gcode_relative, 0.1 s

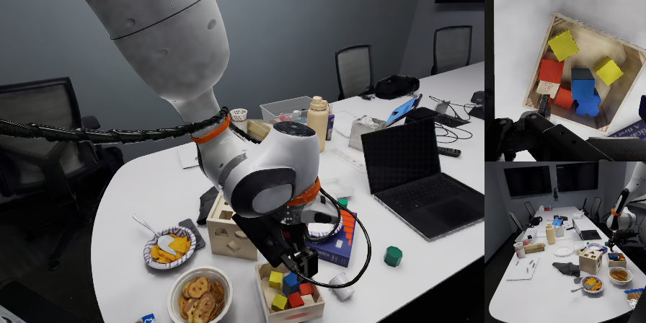R 401 -310 122, -1 0 -100, 57 82 -1, 87. Camera 26 -395 644, 76 37 -53, 41 -91 -5

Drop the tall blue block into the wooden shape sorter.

G91 G1 X0.4 Y0.3 Z0.9
